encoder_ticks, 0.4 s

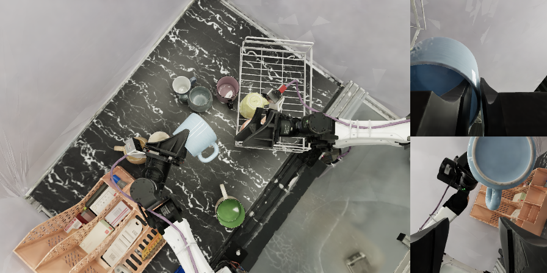R joints 34 52 27 37 -3 71, 257 -72 311, 77 61 21, 37 -15 -92, 60. L joints -17 97 78 15 52 -102, 389 22 346, 36 -93 -4, 27 6 96, 6. Camera 278 68 1057, 9 -10 -99, -78 -62 0
2435,2636,2359,2466,2011,2855,60,1860,3154,2937,2217,2640,883,6

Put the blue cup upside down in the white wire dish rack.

2453,2684,2375,2525,2074,2864,60,1865,3141,2965,2268,2660,865,0
